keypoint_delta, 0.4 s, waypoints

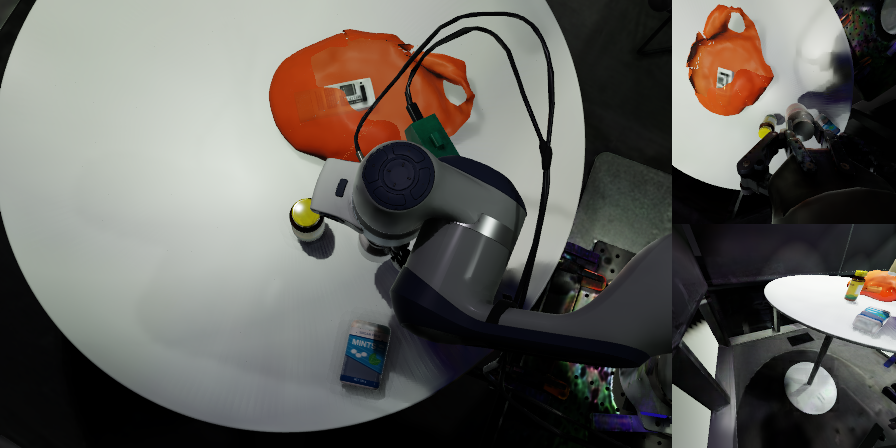R 56 1290 224, 0 100 1, 46 1 -89, 40. Camera 1494, 0 98 18, 100 0 0

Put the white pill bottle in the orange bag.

R539480672517500458485498533
